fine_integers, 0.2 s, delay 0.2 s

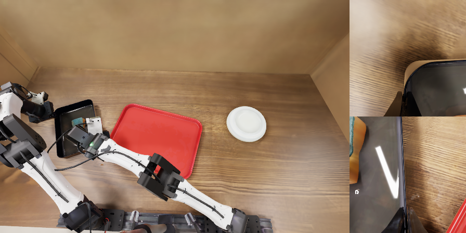R 326 318 37, 56 32 -76, 33 -93 -15, 5. L 419 557 43, 29 -7 -96, 39 -90 18, 3. Camera 20 -43 797, 49 3 -87, 4 -100 -1
32609,31812,3718,-27047,-3885,-9325,457,41949,55688,4257,29204,6339,4059,309

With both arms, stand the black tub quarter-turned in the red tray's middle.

33100,26817,10390,-25964,-5903,-8932,0,40190,51394,11243,28933,8208,4927,0
